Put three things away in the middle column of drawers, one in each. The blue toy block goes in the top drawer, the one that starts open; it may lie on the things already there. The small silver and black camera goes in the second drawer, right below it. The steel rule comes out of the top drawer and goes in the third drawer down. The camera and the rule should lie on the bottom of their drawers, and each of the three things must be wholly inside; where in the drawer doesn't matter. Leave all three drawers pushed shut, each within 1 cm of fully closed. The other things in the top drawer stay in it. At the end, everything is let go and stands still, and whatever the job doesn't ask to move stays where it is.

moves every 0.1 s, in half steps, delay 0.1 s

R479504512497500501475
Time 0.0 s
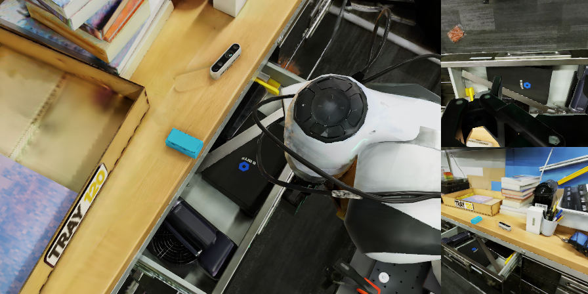C567 R535706325512598516444520420085e643621288

R457506524496498503475
R416512546492496507479
R384516566488494507489
R361520582485492508500
R346526590483492507500
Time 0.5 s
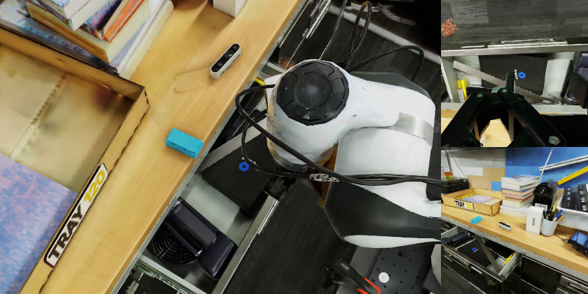C567 R526708329508599513444515419060e636619292

R340532594484492506500
R338538593486490506500
R343546591488490506500
R348554587488490506500
R371558575492492503500
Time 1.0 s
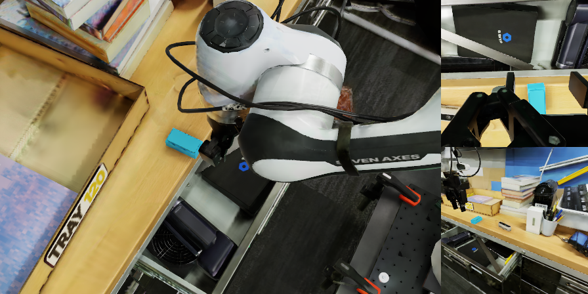C567 R501714344502600503446503416060e612617307

R389560564495494502500
R419550550
R440538538
R461518526
R477502520504496502500
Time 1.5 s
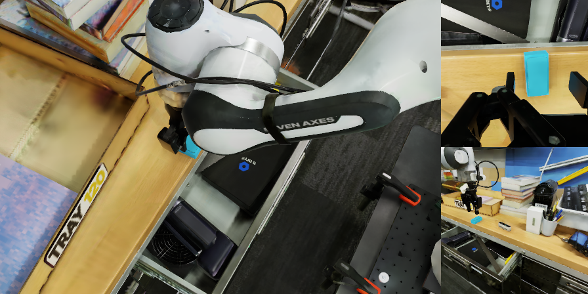C567 R485725352501600498447499415060e595623319

R486494515505496503500
R491492514505496503500
R494492513505496503500
R494494513
R495494511
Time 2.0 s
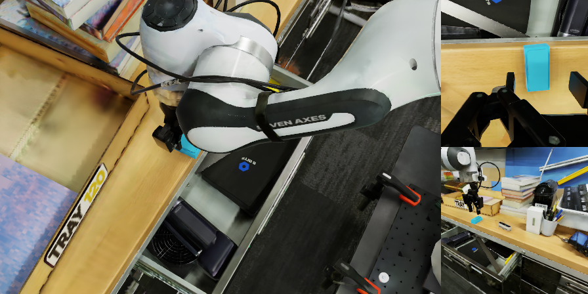C567 R483726353501600499448499415060e593624320

R497496507
R498498504
hold
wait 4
R497514496500492500500
R495526493500484500500
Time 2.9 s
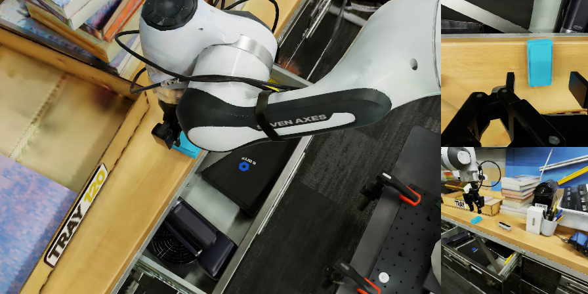C567 R483725354500600500449500414060e593624320

R495550493500484500500
R496572494498484499500
R500576496498490499500
R504570497
R504544497
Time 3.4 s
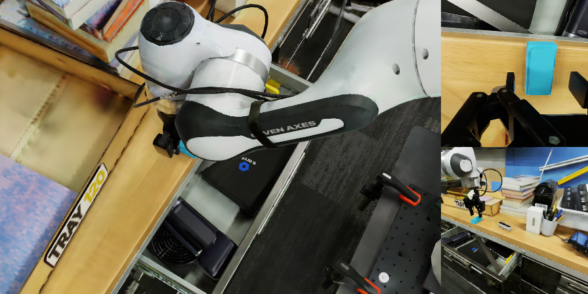C567 R481733354500600500457500410060e590625322

R505522498
R505508498
R505502498
R507502499
R507502499
R507502499
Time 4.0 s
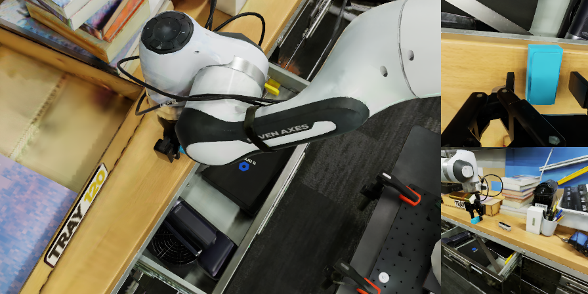C567 R481738353500600499458499409060e588626323

R507500499
R504498500
R504496500
R504494502
R502496501
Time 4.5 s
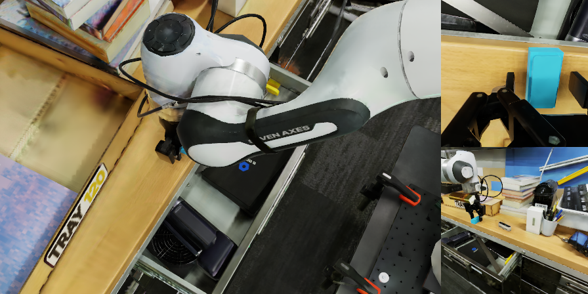C567 R482738353500600499458500409060e589626323

hold
hold
hold
hold
R500500500500500500460
R500500500500500500460
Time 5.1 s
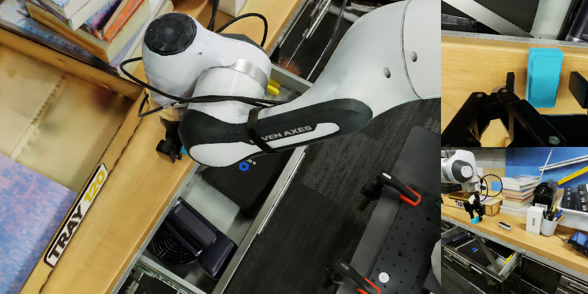C567 R482738353500600500458500409058e589626323

R500500500500500500460
R500500500500500500460
R500500500500500500463
R500500500500500500469
R500500500500500500469
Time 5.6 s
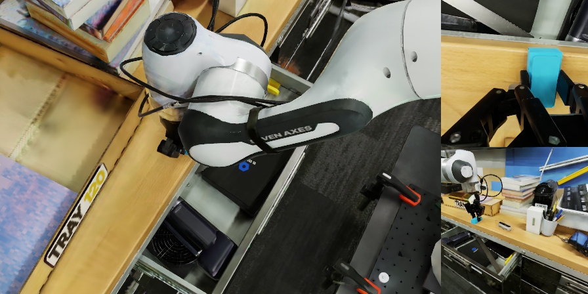C567 R482738353500600500458500409032e589626322

R500500500500500500469
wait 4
R500472500
R500444500
R511422487500504500490
R524410474496506498490
R554432437494514499490
R579460405488522501490
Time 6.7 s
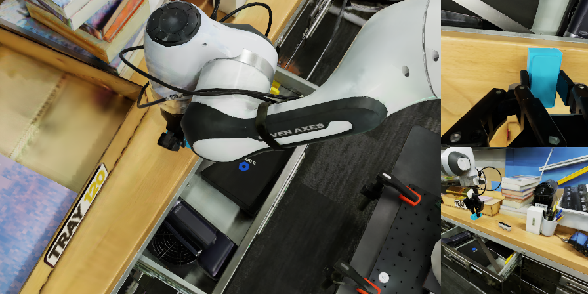C567 R483729353499600502457501410032e594623319

R597508387486528502490
R605542382485530504490
R582590402488528506490
R560626420490526506490
R537642442490522506490
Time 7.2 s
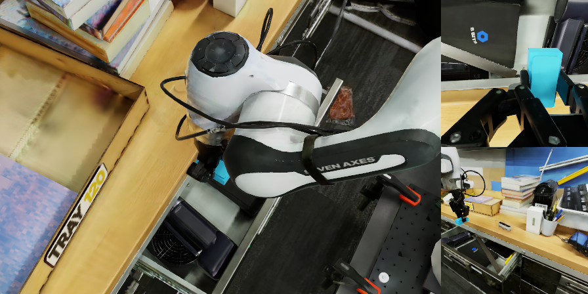C567 R497733337497600496446495416032e604619311

R516644457491520505490
R500620467491516505490
R489598472492514503490
R485578475493510501490
R483566476495508502490
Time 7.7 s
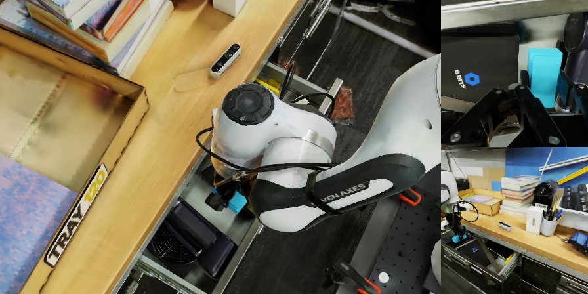C567 R503756332495600494440492420032e599621314

R481560480496506500490
R482558482
R483558485
R482560487
R481556489
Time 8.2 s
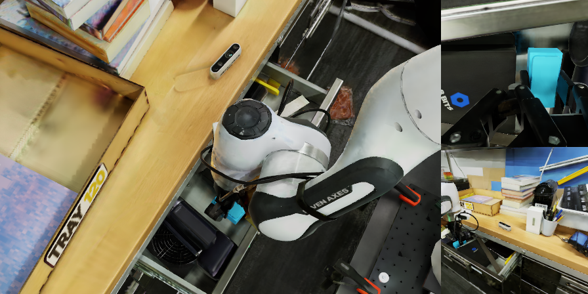C567 R503765330494600492440490421032e593623318

R482554491
R483538494
R482524496
R482512496
R481506498
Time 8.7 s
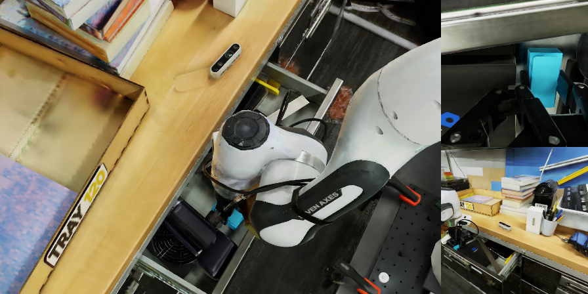C567 R503773329494600492440490421032e588626321

R481504498
R483506498
R487506498
R494506499
R497504501
